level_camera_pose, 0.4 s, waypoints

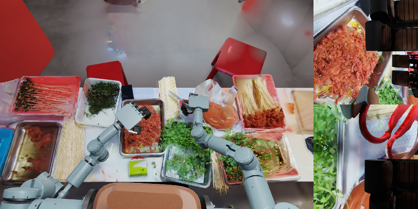R 206 1186 567, -14 95 -27, -55 -30 -78, 96, tips -68 -57 117, -106 -173 113, -78 -179 112, -14 -81 61, 6 -92 53. L -64 1080 447, 9 99 10, 44 -13 89, 37, tips -72 78 105, -76 125 112, -53 136 111, -12 82 61, 8 92 53. Camera 1273, 1 89 45, 100 -1 0
R551796392486595473445470422096t500500500i500500500m500500500r500500500l500500500 L484770362509599510544487589037t500500500i500500500m500500500r500500500l500500500

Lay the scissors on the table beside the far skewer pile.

R553807391487595472444469423076t500501500 L484770362509599510544487589040i500499500
